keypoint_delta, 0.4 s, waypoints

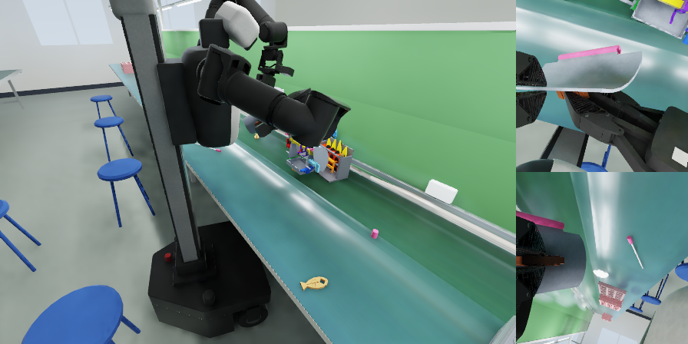R 12 368 1072, -44 38 81, -47 -87 16, 12. L 4 328 1109, -23 93 -30, -61 -37 -70, 3. Camera 647, 0 51 86, 100 0 0

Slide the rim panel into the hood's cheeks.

R499499500494490502505510499 L499500501493494489511505510
